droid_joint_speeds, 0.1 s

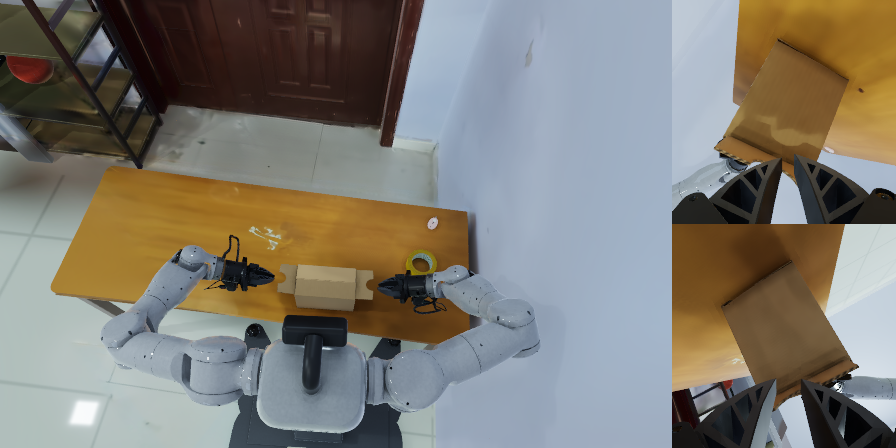R joints -2 -25 -51 -84 -94 16 -57, 346 -186 137, 5 91 -42, -86 25 44, 18. L joints 62 -23 -33 -82 121 -7 66, 348 186 140, 4 -91 -41, 87 23 -44, 19. Camera -118 -35 1406, 48 1 -88, 6 -100 2

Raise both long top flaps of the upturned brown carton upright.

[0.22, 0.21, -0.06, -0.35, 0.61, -1.06, 0.14, 0.90, 0.06, 0.10, -0.03, -0.22, -0.75, -1.00, -0.30, 0.90]
